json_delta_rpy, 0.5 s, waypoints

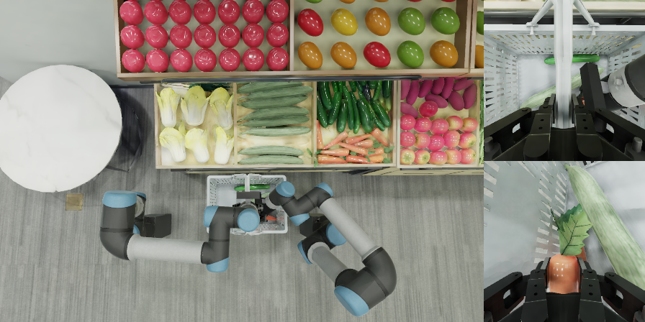R 84 -123 178, -45 43 -78, 88 7 -47, 31. L 145 -74 395, 18 0 -98, 0 -100 0, 17. Camera 162 -51 1651, 14 0 -99, 0 -100 0

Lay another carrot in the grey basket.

{"right": {"position": {"x": 0.9, "y": -0.5, "z": 1.9}, "rotation": {"roll": 0.1, "pitch": -0.2, "yaw": 0.2}, "grip": 0.59}, "left": {"position": {"x": 0.0, "y": 0.2, "z": -0.1}, "grip": 0.00}}
